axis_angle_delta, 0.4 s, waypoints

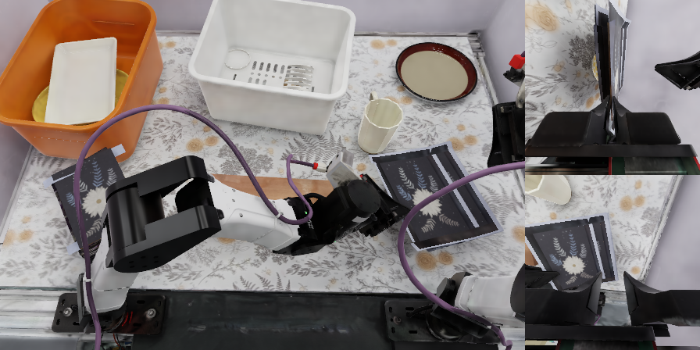R 254 -402 179, 44 6 -90, 15 -99 1, 39. L 186 -238 98, 53 -75 -40, 13 -40 91, 5. Camera -118 8 775, 48 2 -88, 3 -100 -1

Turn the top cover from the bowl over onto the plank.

right position: -0.3 -0.5 -0.5; rotation: -0.43 0.70 -0.57 3.1; gripper: 4.0
left position: -0.6 -0.6 3.6; rotation: -0.85 -0.51 -0.10 1.4; gripper: 0.0
